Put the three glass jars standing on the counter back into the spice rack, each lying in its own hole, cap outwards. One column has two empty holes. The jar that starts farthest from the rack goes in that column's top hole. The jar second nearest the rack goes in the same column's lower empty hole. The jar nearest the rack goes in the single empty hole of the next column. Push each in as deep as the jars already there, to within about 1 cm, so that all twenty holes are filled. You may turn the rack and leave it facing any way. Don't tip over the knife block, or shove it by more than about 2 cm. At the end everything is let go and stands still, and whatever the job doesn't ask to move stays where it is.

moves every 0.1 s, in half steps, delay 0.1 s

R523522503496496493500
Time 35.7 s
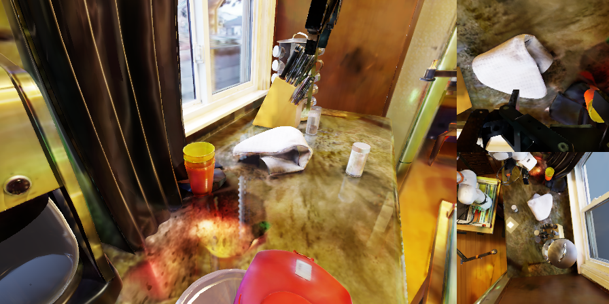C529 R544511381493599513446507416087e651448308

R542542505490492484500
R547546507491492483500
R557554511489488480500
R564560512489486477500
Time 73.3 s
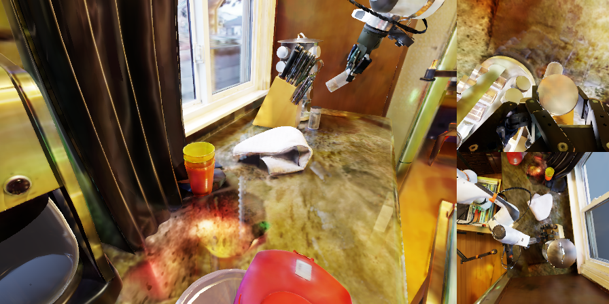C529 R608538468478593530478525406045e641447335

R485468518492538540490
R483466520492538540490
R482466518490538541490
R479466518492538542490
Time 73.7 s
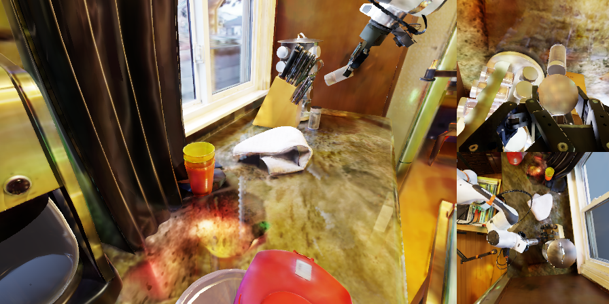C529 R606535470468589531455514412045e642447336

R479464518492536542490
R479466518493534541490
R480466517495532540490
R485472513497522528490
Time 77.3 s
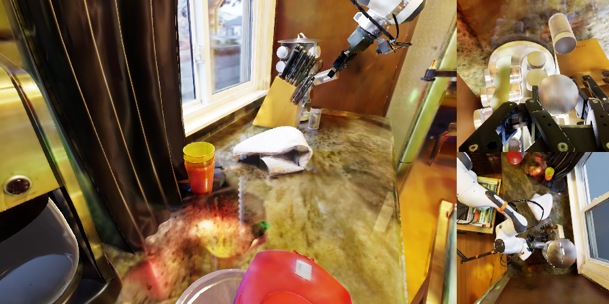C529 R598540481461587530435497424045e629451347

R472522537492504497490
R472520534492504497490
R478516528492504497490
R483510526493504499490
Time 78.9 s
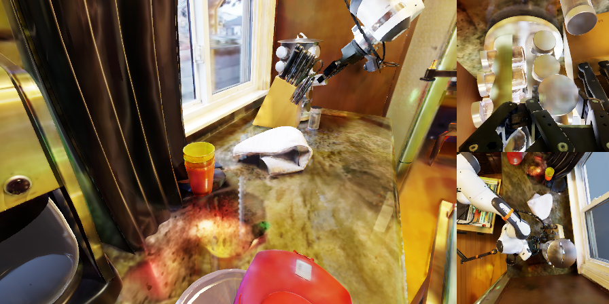C529 R592545488447574542434495425045e624454353

R489512509506498506490
R490512507
R490514510
R490514513
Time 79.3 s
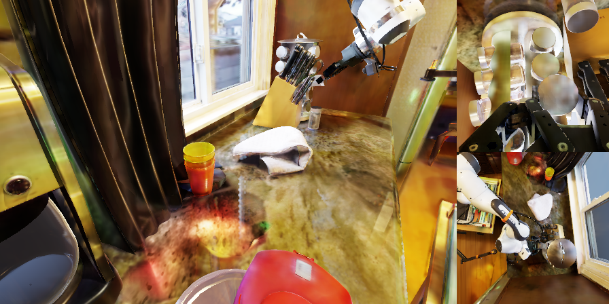C529 R591546489445571544434495425045e624454353

R490512513
R493512513
R493510513
R496510513
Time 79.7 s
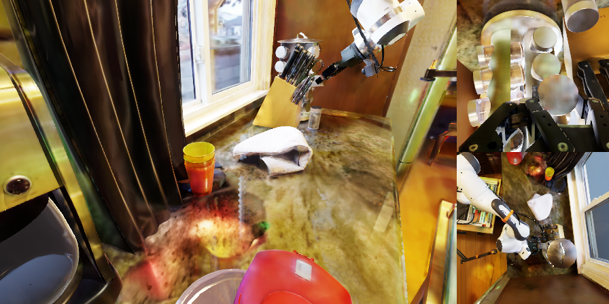C529 R591546489445571544434495425045e624454353

R496510513
R496510513
R496510513
R499510510
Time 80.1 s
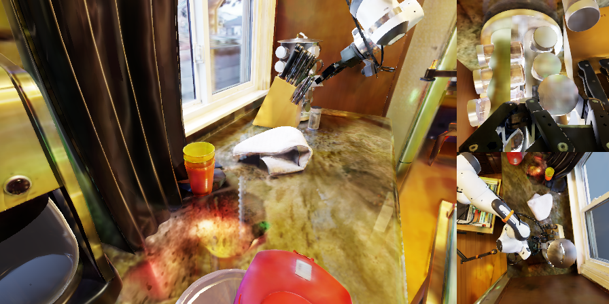C529 R590546489445571544434495425045e624454354

R499510507
R501508501
R501506499
R501506496
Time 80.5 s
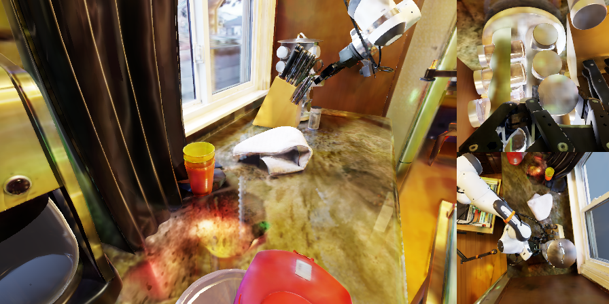C529 R590547491445571544434496425045e623455355

R500504494
R499504493
R499504493
R500502494
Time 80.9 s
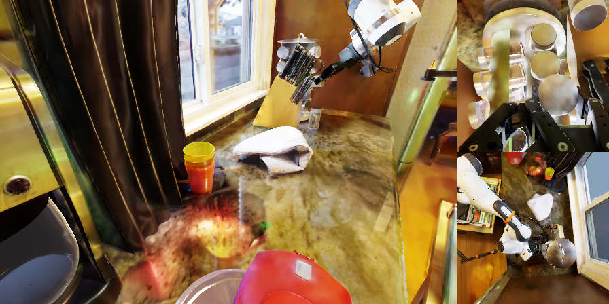C529 R590547490445571543435495424045e623455355

R500502494
R500502494
R500502494
R500502494
R501502496
R501502496
R501502496
R501502496
R501502496
R501502496
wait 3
R500496500
R499494501
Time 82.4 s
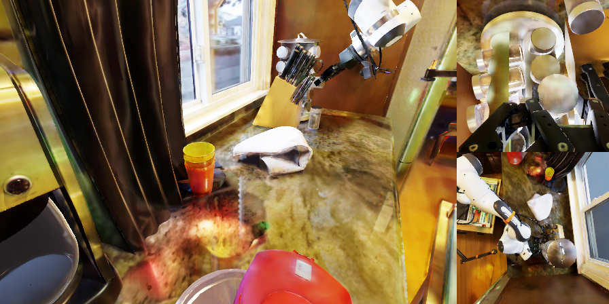C529 R590548490445572543435495425045e623455355

R499494501
R493492510499498504490
R489492520499496507490
R483494528496494510490
R480494537494494509490
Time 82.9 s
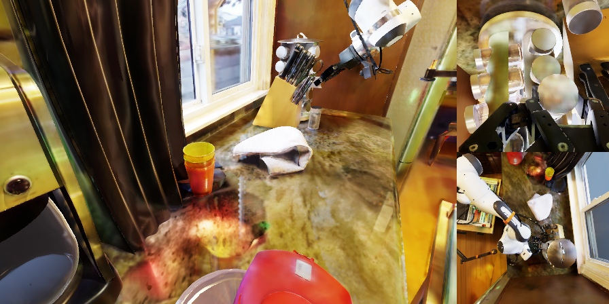C529 R589548489443571541436492423045e623455356

R480496545494494509490
R480496548494496509490
R485496547496500507490
R486496545496502504490
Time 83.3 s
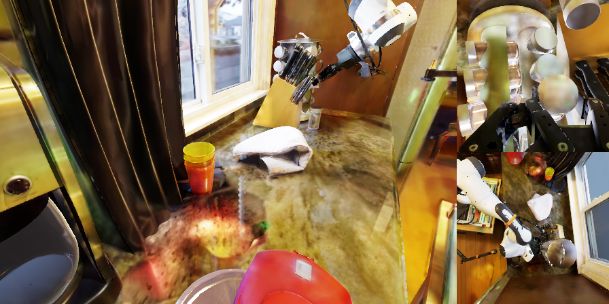C529 R587549491438570535441488420045e622457359

R483496545497504503490
R482498544499506504490
R483498540499506504490
R487496535497506506490
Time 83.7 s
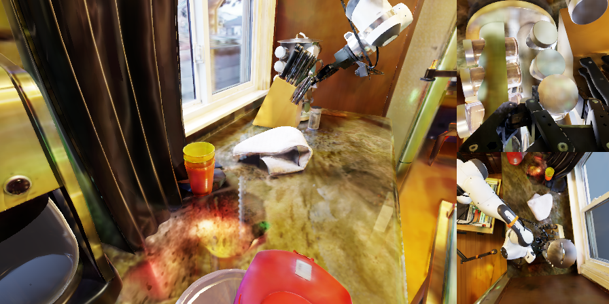C529 R585549493438571535441488420045e620459361

R489496531497506506490
R492496528497506506490
R492496528499506504490
R493496527499506504490
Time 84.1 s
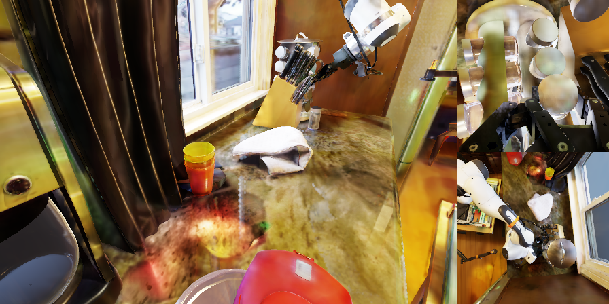C529 R585549494438571534441487420045e620460362

R494496525499506504490
R497494520
R499494513
R497494506
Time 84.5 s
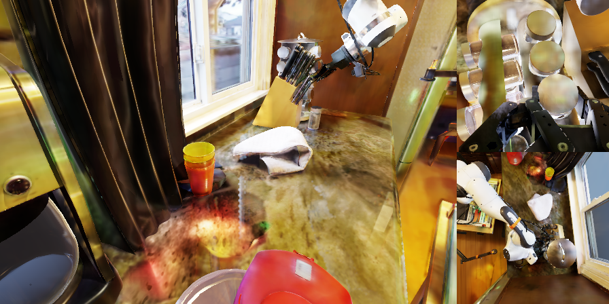C529 R585549498438570535439486422045e619461364

R496494499
R496492496
R494494494
R496494496
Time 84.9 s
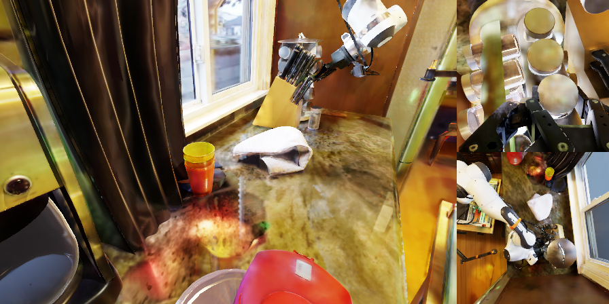C529 R585549498438570535439486422045e619461365

R497494497
R499494496
R500494497
R500494497
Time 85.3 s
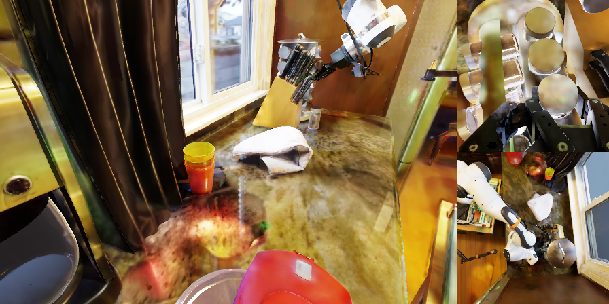C529 R584549498438570535439486422045e619461364

R500494497
R500494497501500501514
R500494497501500501512
R500496497500500500512
R501500496501500499507
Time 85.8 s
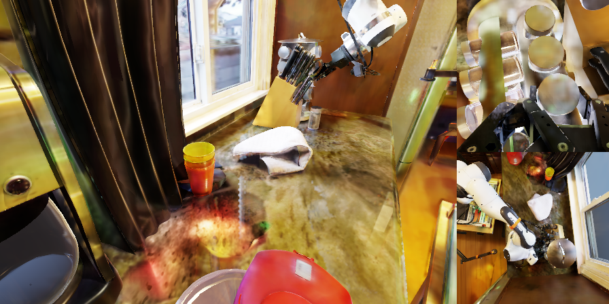C529 R584547498437569536440486422057e619461364

R501508496
R503514494
R503514494
R504514496
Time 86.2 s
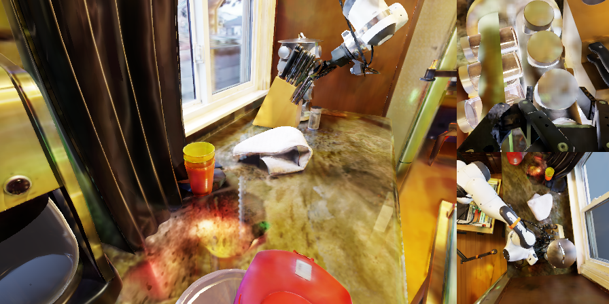C529 R584547498437569536440485422057e619460364

R504512499
R506508500
R504504501
R520498489
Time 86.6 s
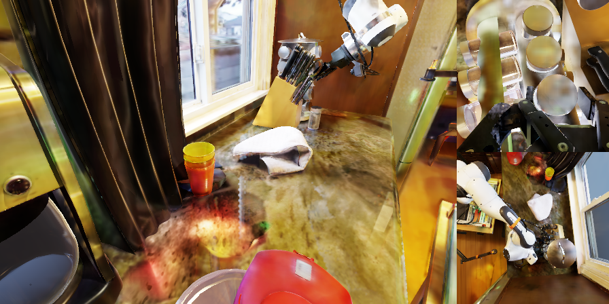C529 R584548497438569536439485422057e619460363

R538494476
R555492464501496499500
R568488457
R558498470504490499484
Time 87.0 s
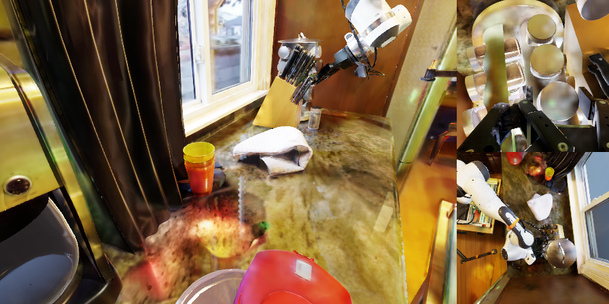C529 R589549495439570537439487422057e621459363

R544508484507484499484
R528522500507480499475
R521530513507478499484
R517536523510478499477
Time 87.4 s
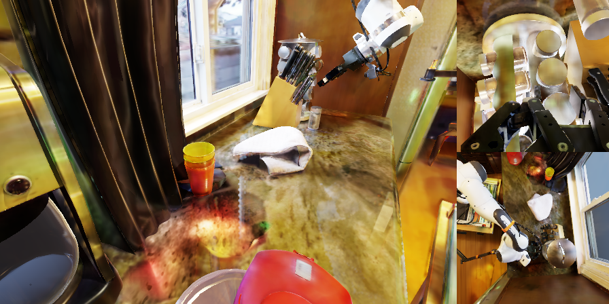C529 R596551493438570535444491418034e623459363

R516538535510478499483
R512538542511480500479
R510536547511480500488
R504526541507484501489
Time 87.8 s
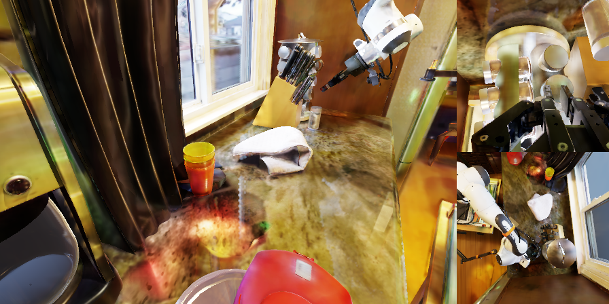C529 R598557495437570532452497412007e622462367

R495518540506488503493
R486512540506490503495
R482508538504492504495
R485506533504494504500
